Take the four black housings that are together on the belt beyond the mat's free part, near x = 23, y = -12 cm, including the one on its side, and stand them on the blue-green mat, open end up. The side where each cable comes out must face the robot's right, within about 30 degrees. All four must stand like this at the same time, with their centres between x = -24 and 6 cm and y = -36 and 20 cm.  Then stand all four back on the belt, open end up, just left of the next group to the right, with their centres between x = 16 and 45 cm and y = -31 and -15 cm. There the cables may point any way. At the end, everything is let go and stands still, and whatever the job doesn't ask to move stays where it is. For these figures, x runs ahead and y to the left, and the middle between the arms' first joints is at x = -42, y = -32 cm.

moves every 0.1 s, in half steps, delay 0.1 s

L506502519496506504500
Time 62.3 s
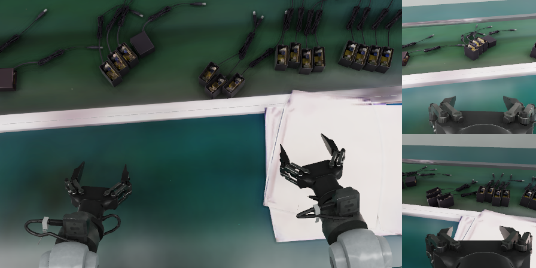C577 R552788313480556580597500525090e581738162 L450795304506560580600500492089e438740160

L510502537493512507500
L516500568490520513500e398516597
L521506581486526516500e262460671
L522506605481534524492e237402751
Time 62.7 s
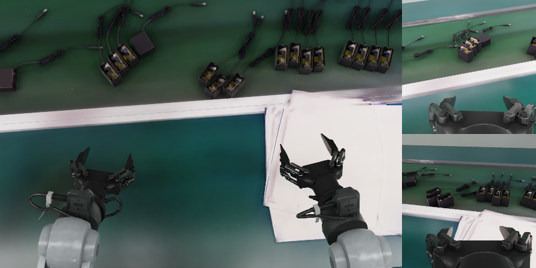C577 R552788313480556580597500525090e581738162 L453795316512566575598505480089e421738180

L523518615474542529492e297364798
L508516634474544535491e380338812
L499518645473544539495e454318807
L494514656473546541494e516306794
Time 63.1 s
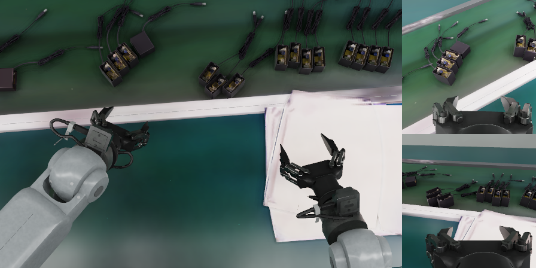C577 R552788313480556580597500525090e581738162 L465798335521578559587512452079e395717228

L484508669473546543500e573312770
L472498668477542542494e609344720
L463486657486532537500e630388660
L470492615491520525500
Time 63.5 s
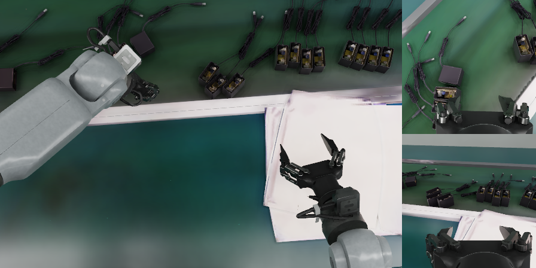C577 R552788313480556580597500525090e581738162 L469799362518591538564518426072e409693268

L485508577490516519500
L487504559492512515500
L490500549495508511500
L485500528497502506500
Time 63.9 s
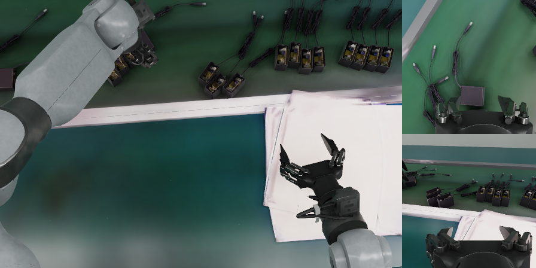C577 R552788313480556580597500525090e581738162 L469801373513595529554518418072e428687280

L486500512
L490502503
L496502500
hold
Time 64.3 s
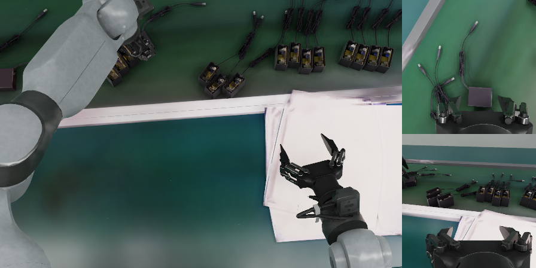C577 R552788313480556580597500525090e581738162 L468800375512595530554519418072e433688282

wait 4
L500514502500500504500
L501528506499502506500
L505534507499502506495
L497532508499500506495
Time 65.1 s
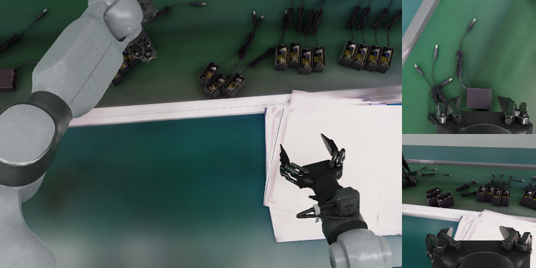C577 R552788313480556580597500525090e581738162 L468805375510595529552520417070e438691282

L495526507499498506500
L495520507499498506500
L497514508
L495510505
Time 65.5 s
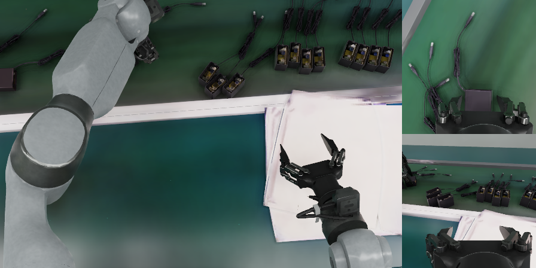C577 R552788313480556580597500525090e581738162 L469810376507596528552521417067e445695282

L496504504500500502460
L498500502500500502460e514502500
L502498502500500500460
L500498502500500500460
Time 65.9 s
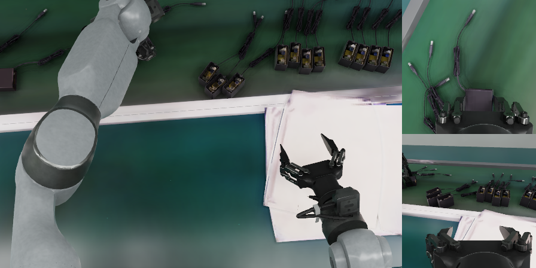C577 R552788313480556580597500525090e581738162 L468811377506596528552521417052e448696282

L500498502500500500460
L502498502500500500460
hold
hold
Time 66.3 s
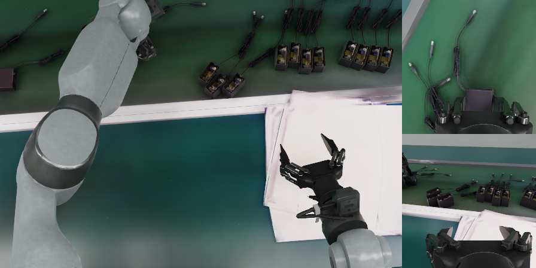C577 R552788313480556580597500525090e581738162 L468810377506596528552521417052e447695282

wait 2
L500480500
L502462500
L510426503
L518406500500502496490
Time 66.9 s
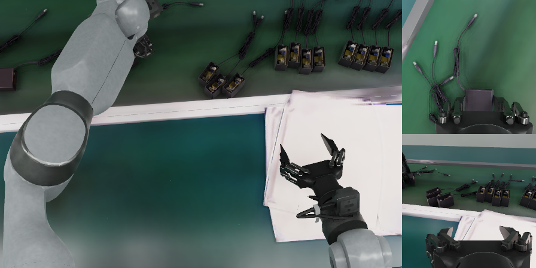C577 R552788313480556580597500525090e581738162 L467803376505596527552521417052e438690281

L533414462507514475490
L544434419511522455490
L546470381511526445490
L565486373511530439490
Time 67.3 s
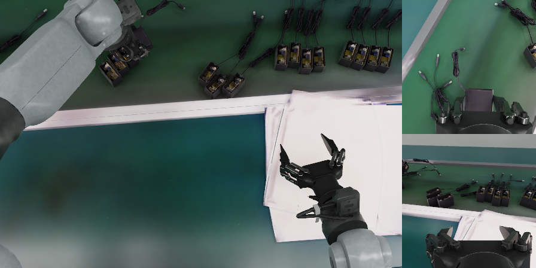C577 R552788313480556580597500525090e581738162 L472789365533588533547515413052e413682273

L556498368509528441490
L545498372511526441490
L545496378513526441490e438558414
L537500377511524443490e461568423
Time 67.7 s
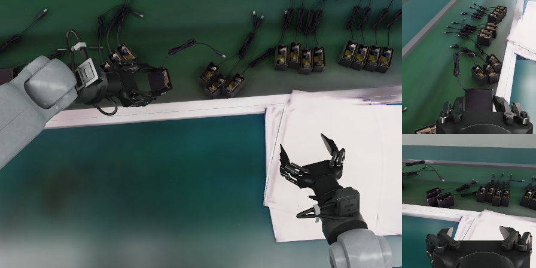C577 R552788313480556580597500525090e581738162 L482788339574561529532506405052e394689256

L536500381511524443490
L531500389513522445490
L521532410509518455490
L517558425506514462490e551606476
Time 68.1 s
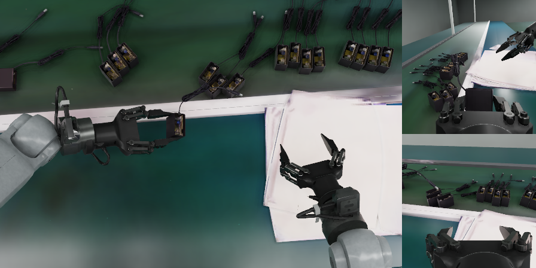C577 R552788313480556580597500525090e581738162 L490788315596523517516505401052e393704246

L506574464504506482490e557598479
L492580499
L492554515
L495542507e538546488
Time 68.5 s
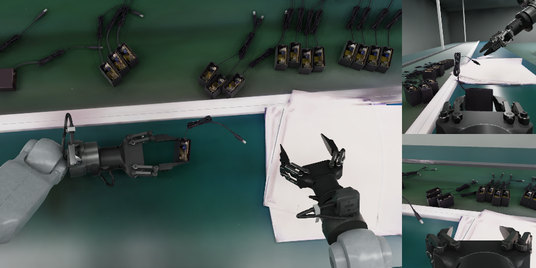C577 R552788313480556580597500525090e581738162 L492802309598515513513505401052e402719243

L495526505e526536483
L497512510
L497502508
L500500504
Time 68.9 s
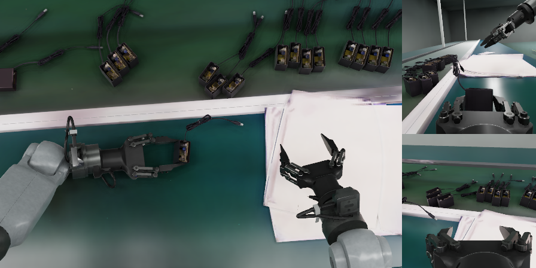C577 R552788313480556580597500525090e581738162 L491805310598515514513506401052e406724242

hold
hold
hold
hold
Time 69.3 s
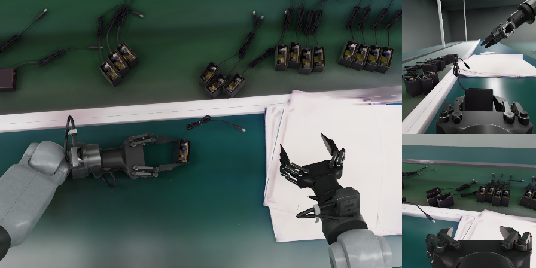C577 R552788313480556580597500525090e581738162 L491805310598515514513506401052e406724242

hold
hold
hold
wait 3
L500502502500500498508
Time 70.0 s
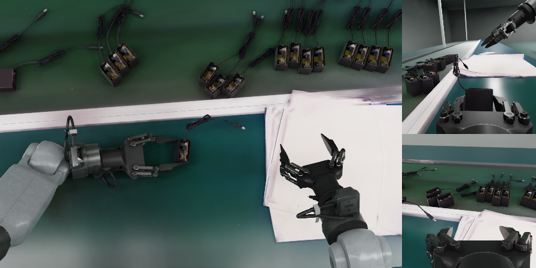C577 R552788313480556580597500525090e581738162 L491805310598515514514506401052e406724242

L500506502
L494508499
L488508499
L484510498
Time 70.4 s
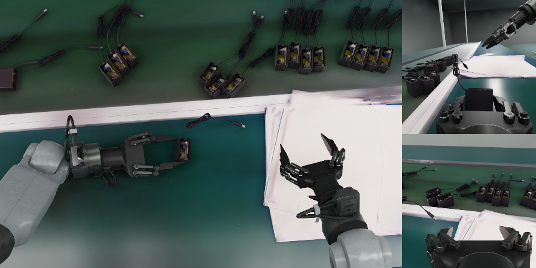C577 R552788313480556580597500525090e581738162 L491806311598514514514506401052e408726241

L486510498
L488510499
L488510499
L490508497
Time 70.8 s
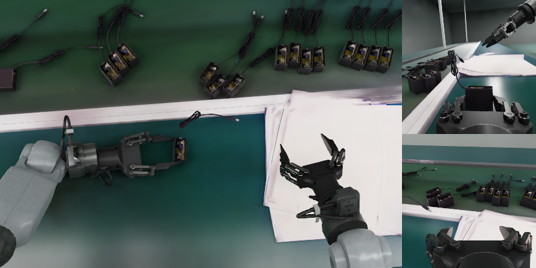C577 R552788313480556580597500525090e581738162 L489807311598514514514506401052e409727240

L494506497
L496506496
L496506496
L496504496
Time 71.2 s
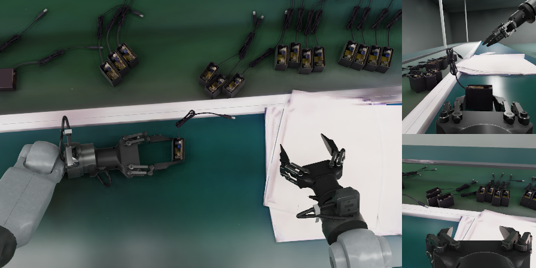C577 R552788313480556580597500525090e581738162 L488807311598514515514506401052e409728240

L498504496
L500502496
hold
hold
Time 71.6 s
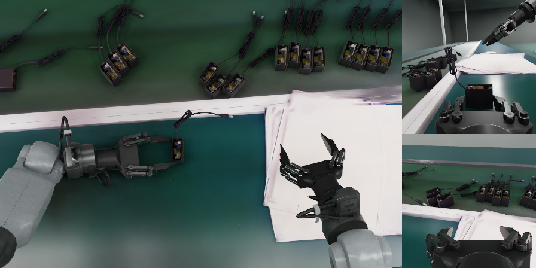C577 R552788313480556580597500525090e581738162 L488807311598514515514506401052e409728240

hold
hold
hold
L500498502500500500517
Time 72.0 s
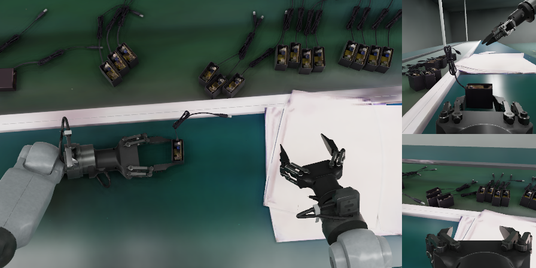C577 R552788313480556580597500525090e581738162 L488808310598515514514506401051e409728240

L500498502500500500517
L500498502500500500511
hold
hold
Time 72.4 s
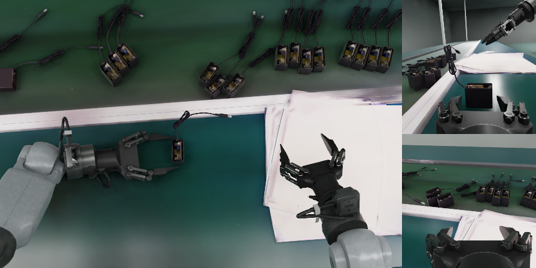C577 R552788313480556580597500525090e581738162 L488808310598515514514505401067e408727240

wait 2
L484490500
L468480496
L466450498
L476420499500498500500e433468450
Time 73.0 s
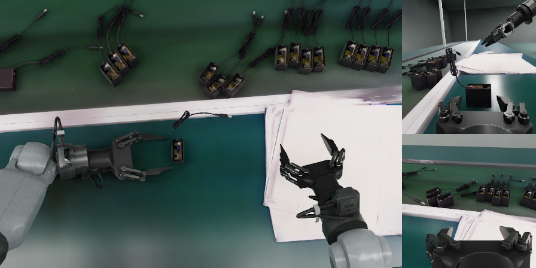C577 R552788313480556580597500525090e581738162 L482803309598516515514504401067e402724235

L498432496489472509500e408456407
L517454492478446518500
L533476464474444519492
L544478467476444517492
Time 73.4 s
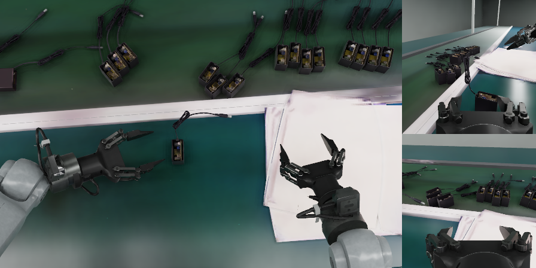C577 R552788313480556580597500525090e581738162 L480796312584533544548496412065e387715220

L540488468474442519491
L535490474474440519495
L535490474474442517494e522540468
L535492476474444517495e547570477
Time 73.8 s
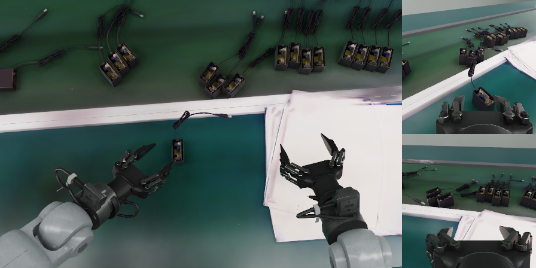C577 R552788313480556580597500525090e581738162 L483798308549557567583493445055e385715210

L532492484478448516494
L527492489482454514500
L519498490485462510500
L517500492487468509500
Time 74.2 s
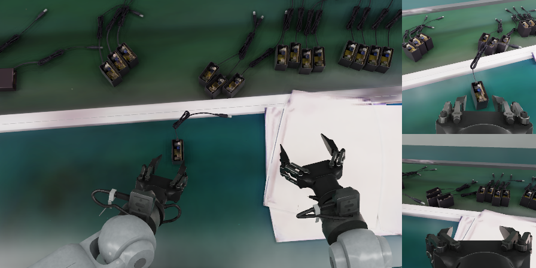C577 R552788313480556580597500525090e581738162 L486798305516571569598498479050e397729209

L509502495489476507500
L508502497491484505500e531520526
L498504502496490504500e509504523
L502500504
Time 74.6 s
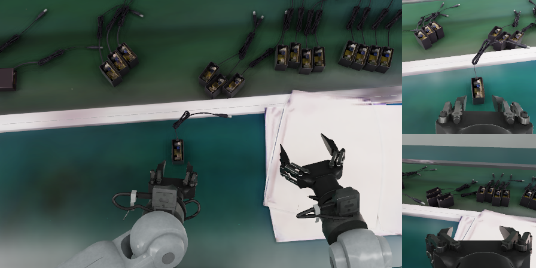C577 R552788313480556580597500525090e581738162 L488798305505575566600501492050e405736211

hold
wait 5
L501512510500498500500
L500524520500494500500
L499532528500492500495
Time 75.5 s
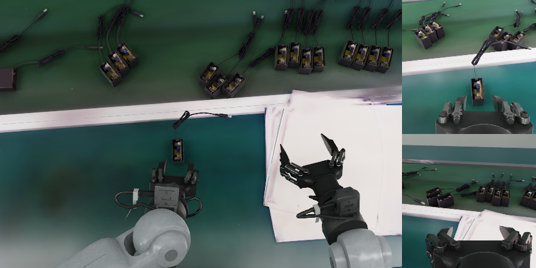C577 R552788313480556580597500525090e581738162 L488801306503575566600501494050e407737213

L496534532500492500495e517506526
L494528530502494502500e511502525
L497522522502496502500
L501512508500498500460
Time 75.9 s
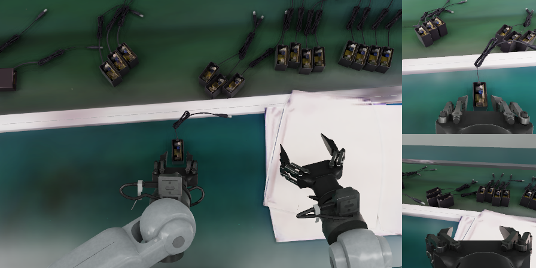C577 R552788313480556580597500525090e581738162 L487807312500575566600501499045e410738216

L498502504500498500460
L500498504500500500468
L500498504500500500475
L500498504500500500475
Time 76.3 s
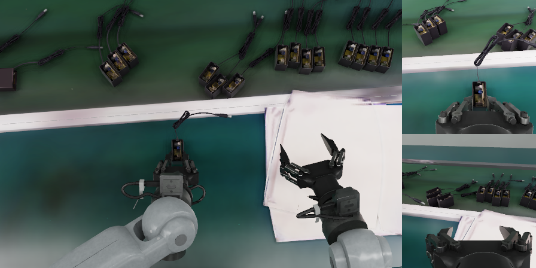C577 R552788313480556580597500525090e581738162 L487807312499575566600501499026e410738217

L500498502500500500475
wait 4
L500482498
L498464496500504500490
L493468473502522498490
L484480452502536498490
L475496423500548502490
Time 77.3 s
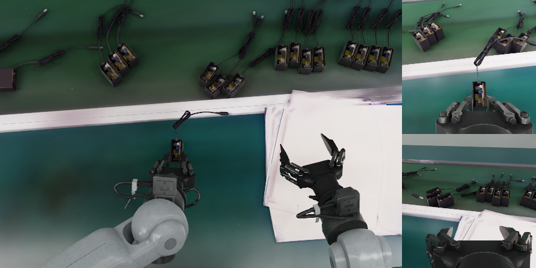C577 R552788313480556580597500525090e581738162 L485802307509575566599501485026e401730215

L476496411500556502490
L471500404500560502490e400384480
L471498406500562500490e416382482
L467500403498560502490
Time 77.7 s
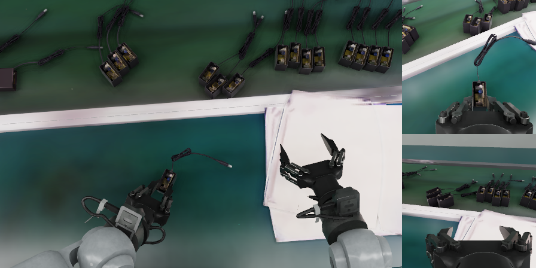C577 R552788313480556580597500525090e581738162 L481802288537574556583501444026e382710209

L465502403498560502490
L469502406500560500490
L464504409500558502490
L465506417498552502490
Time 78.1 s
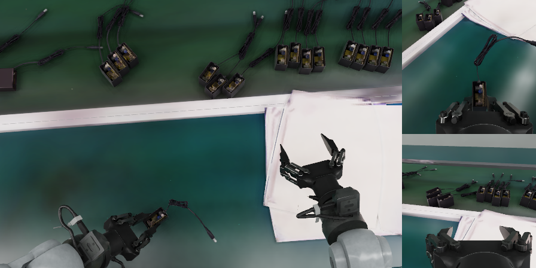C577 R552788313480556580597500525090e581738162 L475801268558574534549501413026e373693205

L468504430500546502490
L473508442500536502490
L478514451498530502490
L487524472500516502490
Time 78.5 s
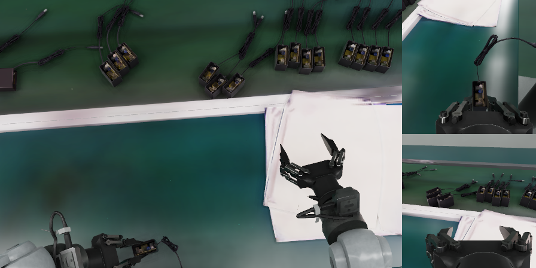C577 R552788313480556580597500525090e581738162 L471802255565575515522501402026e371687204

L493532491
L499524492
L499516492
L498510496
